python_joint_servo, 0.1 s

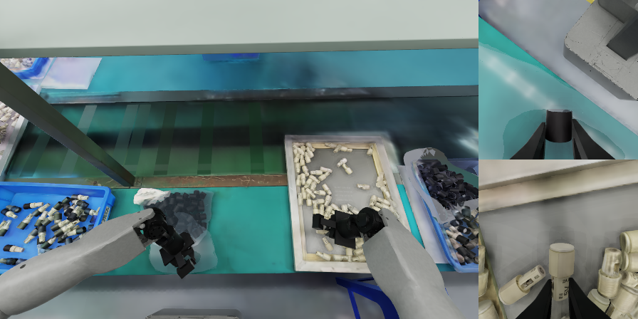R joints -26 -70 48 76 -3 -8 65, 501 -553 35, 2 22 -97, 98 -22 -3, 14. L joints 46 25 -77 -86 -7 1 77, 420 -84 25, -42 -32 -85, -61 79 0, 23. Camera 398 -261 806, 45 1 -89, -1 -100 -2
right.servo_j([-0.461, -1.225, 0.842, 1.335, -0.061, -0.133, 1.137])
right.gripper.move(0.014)
left.servo_j([0.794, 0.441, -1.343, -1.497, -0.123, 0.022, 1.348])
left.gripper.move(0.023)

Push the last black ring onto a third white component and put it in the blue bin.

right.servo_j([-0.469, -1.258, 0.809, 1.421, -0.172, -0.231, 1.224])
right.gripper.move(0.009)
left.servo_j([0.825, 0.465, -1.321, -1.602, -0.180, 0.116, 1.303])
left.gripper.move(0.016)
